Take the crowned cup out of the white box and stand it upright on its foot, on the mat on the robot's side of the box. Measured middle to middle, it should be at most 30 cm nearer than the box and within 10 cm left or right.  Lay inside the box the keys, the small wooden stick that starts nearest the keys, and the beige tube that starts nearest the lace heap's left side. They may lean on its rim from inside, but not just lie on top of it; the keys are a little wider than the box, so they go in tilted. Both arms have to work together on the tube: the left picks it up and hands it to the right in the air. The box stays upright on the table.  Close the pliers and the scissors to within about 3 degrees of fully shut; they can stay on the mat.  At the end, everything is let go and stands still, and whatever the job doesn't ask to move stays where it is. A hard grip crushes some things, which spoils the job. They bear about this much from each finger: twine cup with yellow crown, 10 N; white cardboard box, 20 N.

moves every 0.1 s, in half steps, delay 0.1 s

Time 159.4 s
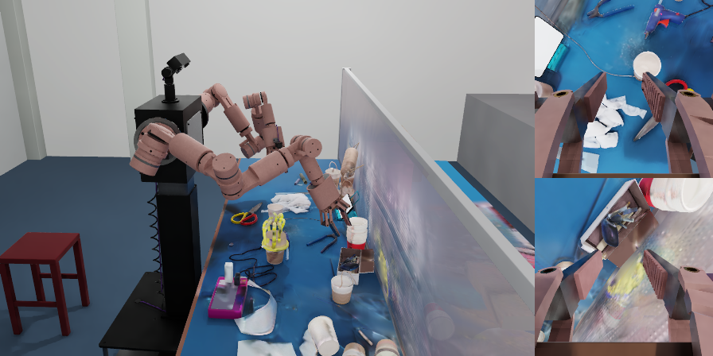C520 R562670604546589508573457554047e475616560 L513666727521587455409501459041e492649795

Re500510504
hold
hold
hold
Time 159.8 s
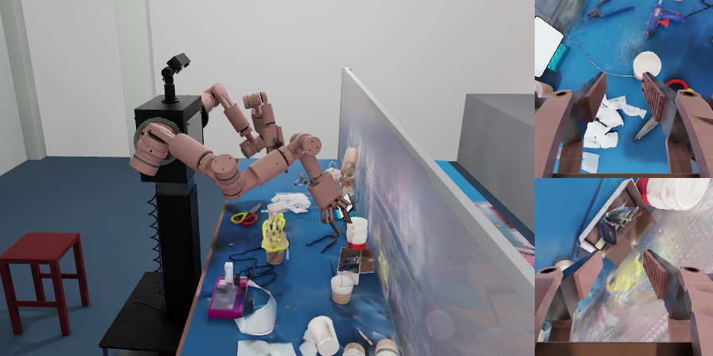C520 R562670603546588508573457553047e475616560 L513666727521587455409501459041e492649795

hold
hold
hold
hold
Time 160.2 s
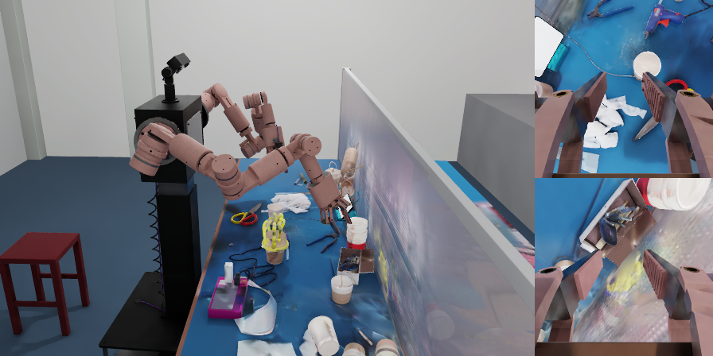C520 R562670603546588508573457553047e475616560 L513666727521587455409501459041e492649795

hold
hold
hold
hold
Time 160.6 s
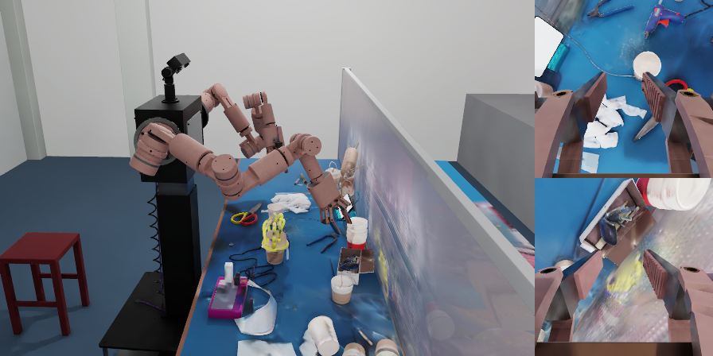C520 R562670603546588508573457553047e475616560 L513666727521587455409501459041e492649795

hold
hold
hold
hold
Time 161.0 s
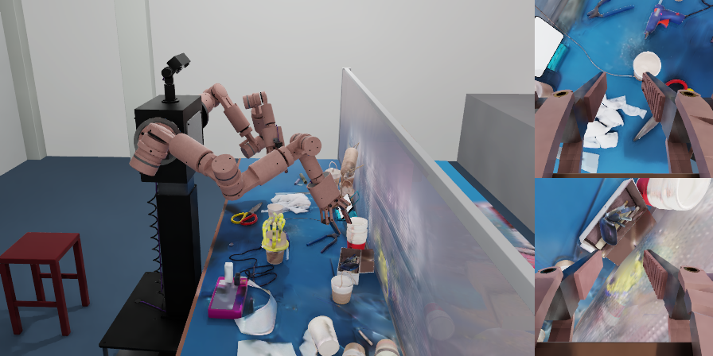C520 R562670603546588508573457553047e475616560 L513666727521587455409501459041e492649795

done
